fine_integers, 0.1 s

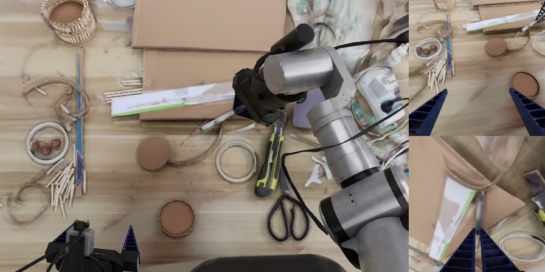R 486 -64 38, 11 29 -95, -80 -54 -26, 10. L 237 216 104, 79 -13 -60, -15 -99 2, 103. Camera 133 25 1136, 26 -1 -97, -4 -100 0
48551,-6366,3823,-25093,13047,452,1002,23689,21590,10426,27306,-1855,13634,10340

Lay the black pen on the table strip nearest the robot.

48145,-6414,4766,-25324,12803,515,0,23689,21590,10426,27306,-1855,13634,10340
